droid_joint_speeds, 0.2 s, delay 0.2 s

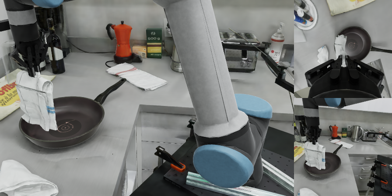R joints -174 -68 83 -104 -90 1, 621 197 273, 0 0 -100, 8 -100 0, 9. Camera -146 604 613, 53 -69 -49, -79 -61 0

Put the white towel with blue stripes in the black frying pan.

[0.00, 0.04, 0.10, -0.15, 0.00, 0.00, 1.00]
